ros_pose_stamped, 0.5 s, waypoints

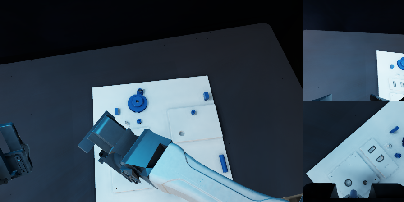R 285 10 102, 27 24 -93, 68 -73 0, 13. L 339 247 244, 77 -1 -64, 0 -100 1, 73. Camera 152 -4 769, 41 -10 -91, -23 -97 0
right_pose: {position: {x: 0.2851, y: 0.0104, z: 0.1024}, orientation: {x: -0.915, y: -0.358, z: -0.172, w: 0.065}}
right_gripper: {position: 0.0132}
left_pose: {position: {x: 0.3388, y: 0.2472, z: 0.2445}, orientation: {x: 0.906, y: 0.003, z: 0.424, w: 0.005}}
left_gripper: {position: 0.0733}

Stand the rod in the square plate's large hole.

right_pose: {position: {x: 0.2767, y: 0.0219, z: 0.0735}, orientation: {x: -0.916, y: -0.367, z: -0.153, w: 0.061}}
right_gripper: {position: 0.0000}
left_pose: {position: {x: 0.3386, y: 0.2472, z: 0.2440}, orientation: {x: 0.906, y: 0.002, z: 0.423, w: 0.005}}
